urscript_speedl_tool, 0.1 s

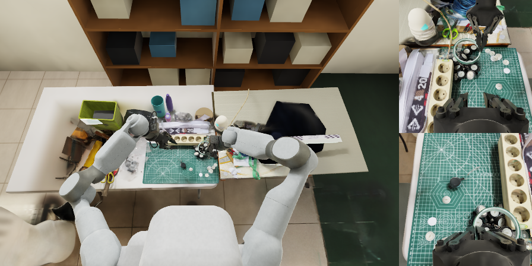R 50 1206 457, -38 92 5, -3 -7 100, 6. L -114 1127 473, 57 82 1, 2 0 -100, 31. Camera 1292, 1 90 44, 100 -1 0

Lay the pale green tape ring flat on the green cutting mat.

speedl(in_tool([0.117, -0.034, 0.052, 0.08, 0.27, 0.08]), a=5) # right
rq_move(255) # right
speedl(in_tool([0.024, -0.069, 0.083, 0.02, -0.04, 0.03]), a=5) # left
rq_move(169) # left
